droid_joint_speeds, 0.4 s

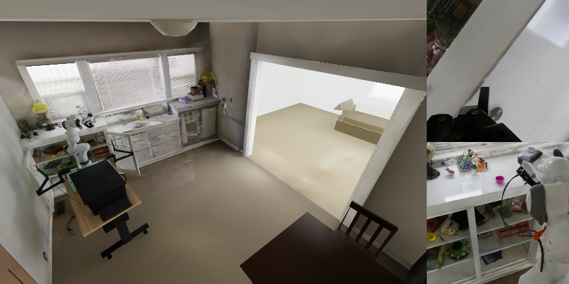R joints -17 2 -15 -118 49 146 -8, 609 -306 429, 66 7 -74, 62 51 60, 69. Camera -2837 270 1842, 61 -60 -51, -70 -71 0

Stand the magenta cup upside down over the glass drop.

[0.00, -0.08, 0.01, -0.18, 0.89, -0.10, 0.65, 0.00]
